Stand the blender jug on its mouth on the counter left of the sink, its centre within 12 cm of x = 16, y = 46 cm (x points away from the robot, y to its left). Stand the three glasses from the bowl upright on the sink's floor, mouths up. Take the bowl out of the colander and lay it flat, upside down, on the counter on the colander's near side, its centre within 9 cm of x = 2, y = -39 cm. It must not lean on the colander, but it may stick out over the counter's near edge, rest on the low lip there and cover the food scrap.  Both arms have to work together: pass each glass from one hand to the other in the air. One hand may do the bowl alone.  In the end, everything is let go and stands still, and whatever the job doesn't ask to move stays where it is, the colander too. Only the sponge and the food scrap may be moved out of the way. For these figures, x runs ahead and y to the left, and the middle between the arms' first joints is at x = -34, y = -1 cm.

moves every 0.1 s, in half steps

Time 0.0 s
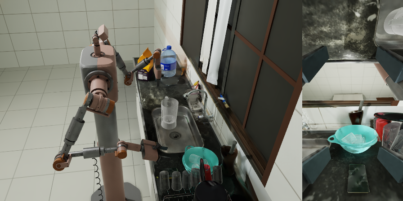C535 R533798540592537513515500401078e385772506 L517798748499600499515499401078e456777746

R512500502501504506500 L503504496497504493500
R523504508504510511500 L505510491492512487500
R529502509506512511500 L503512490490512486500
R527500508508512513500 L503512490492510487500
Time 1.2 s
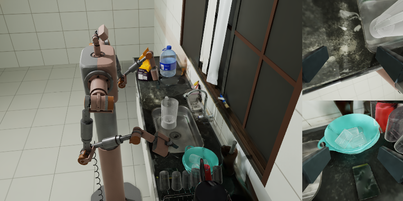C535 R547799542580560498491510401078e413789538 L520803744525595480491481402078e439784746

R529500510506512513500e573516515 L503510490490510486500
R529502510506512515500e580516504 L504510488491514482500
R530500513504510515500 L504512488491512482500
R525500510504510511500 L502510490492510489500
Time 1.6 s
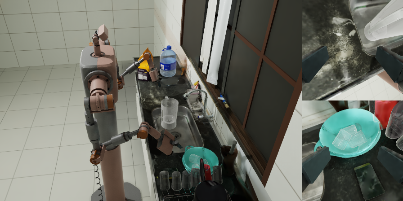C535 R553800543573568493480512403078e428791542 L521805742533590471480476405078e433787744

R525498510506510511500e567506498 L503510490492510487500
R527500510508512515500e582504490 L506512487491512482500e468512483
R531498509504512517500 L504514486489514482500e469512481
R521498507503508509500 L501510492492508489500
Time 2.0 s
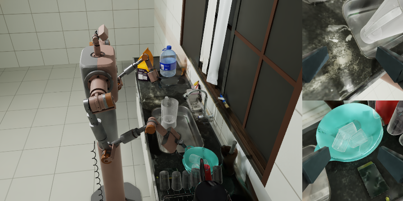C535 R558800544565575489470513405078e443792544 L522807740541583462469474409078e428788742

R519498507505508509500e554496490 L502510490492508487500
R523502510507514517500e580492492 L506512487489514480500
R525498508504512517500 L504512488489512482500
R527496510505514517500 L504514486487514480500
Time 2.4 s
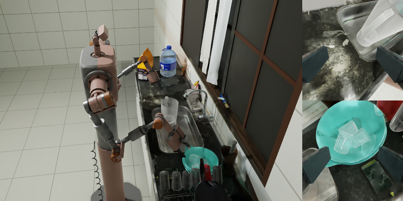C535 R561800546557581488462514409078e454790545 L523809738546576454460472413078e423789741

R527498510509518522500 L507516483486518476500
R521498509506512515500e566482492 L503512490490512484500
R519498507506512515500e567480484 L503512490488512484500
R521500505507516523500 L507516483484518475500e489502494
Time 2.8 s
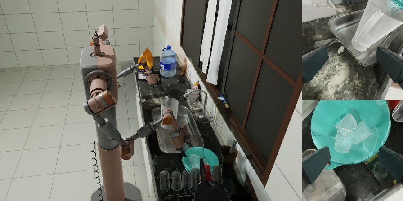C535 R565801548541590486448511415078e471785547 L525812734551561440443471423078e419790741

R527496508508520526500 L507518483482518473500e492502497
R529494510509522524500 L506518485482518473500
R527498510510522526500e581454500 L507518483482520473500
R527498510510520526500e580450492 L509520483482520473500
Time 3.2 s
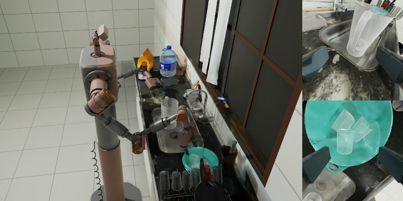C535 R570801550522597488433506426078e487776551 L526816731551542425426476437078e420790742

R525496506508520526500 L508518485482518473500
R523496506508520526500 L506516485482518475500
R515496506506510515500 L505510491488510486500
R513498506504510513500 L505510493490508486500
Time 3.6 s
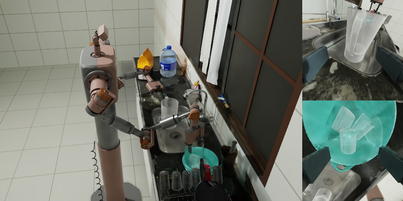C535 R574800551506599491425499434078e499766551 L528819728548526416417482447078e425788745

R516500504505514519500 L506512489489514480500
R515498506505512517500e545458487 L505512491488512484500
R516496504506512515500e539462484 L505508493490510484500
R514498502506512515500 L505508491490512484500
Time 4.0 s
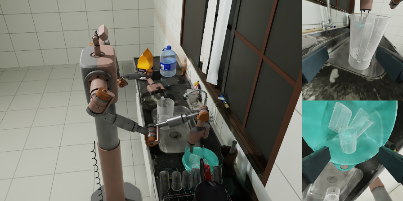C535 R577800551493600494419491442078e507759550 L529820727543513411411490456078e433785749

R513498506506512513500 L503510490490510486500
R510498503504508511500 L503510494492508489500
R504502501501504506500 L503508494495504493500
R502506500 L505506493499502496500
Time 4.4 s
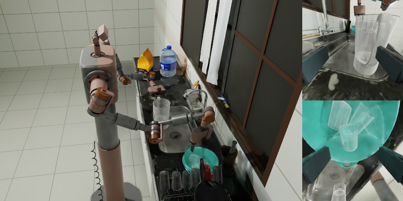C535 R578800552487599498417488446078e511754549 L529822725539506408408495461078e440782752

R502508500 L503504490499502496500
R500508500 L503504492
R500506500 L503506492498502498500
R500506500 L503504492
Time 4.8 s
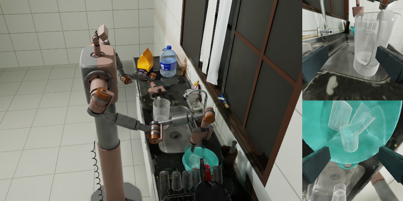C535 R579801552487599498417488446078e511754549 L530822724538504407408496462078e443781752

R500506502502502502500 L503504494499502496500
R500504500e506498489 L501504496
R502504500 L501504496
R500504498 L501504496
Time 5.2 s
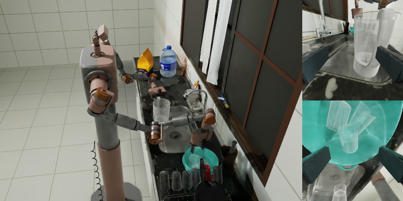C535 R578803552486599498416487447078e511754548 L530823723537502407407497463078e445779753

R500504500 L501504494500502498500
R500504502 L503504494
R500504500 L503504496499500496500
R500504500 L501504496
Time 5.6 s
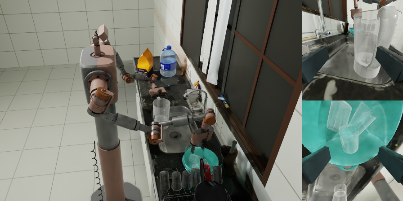C535 R579803552486599498416487447078e511754548 L531823722536501407407498464078e447778753

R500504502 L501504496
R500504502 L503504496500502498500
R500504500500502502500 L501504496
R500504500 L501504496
